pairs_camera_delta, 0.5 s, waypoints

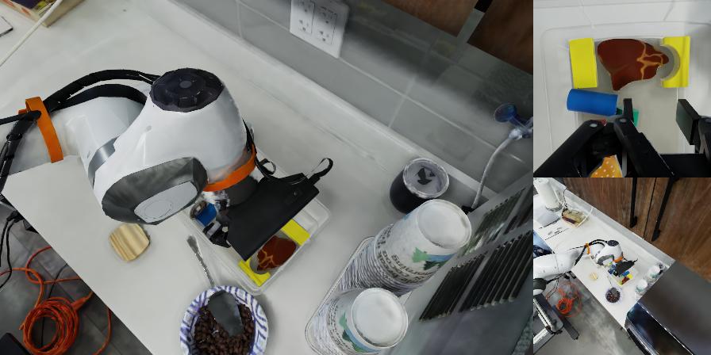R -27 94 633, 15 53 83, -73 63 -27, 44. Camera 707, 0 -46 -89

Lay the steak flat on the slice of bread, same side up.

position x=+24 y=+24 z=+22 rotation rx=-4.9 ry=+4.5 rz=-2.1 grip=+1
